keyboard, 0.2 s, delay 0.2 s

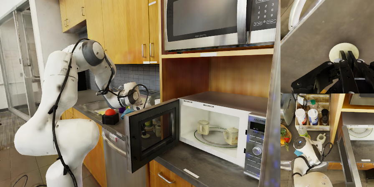R 9 472 1085, 25 97 -3, 12 0 99, 9. Camera 504, -1 19 98, 100 4 0

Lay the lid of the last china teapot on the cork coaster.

> f1 x9
